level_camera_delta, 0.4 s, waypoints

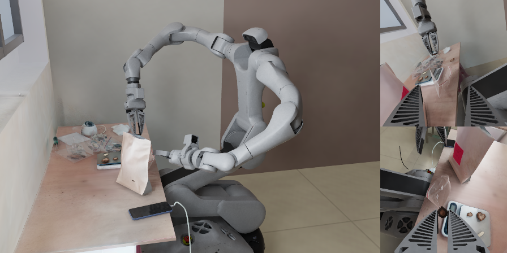R -255 687 1799, 10 87 -48, -90 -13 -42, 22. L -106 716 1580, -54 32 78, 81 46 37, 103. Base. Camera 834, 0 34 94, 100 0 0

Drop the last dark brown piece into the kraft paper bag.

R529445378457528485497 L500500500500500500501 B500500500
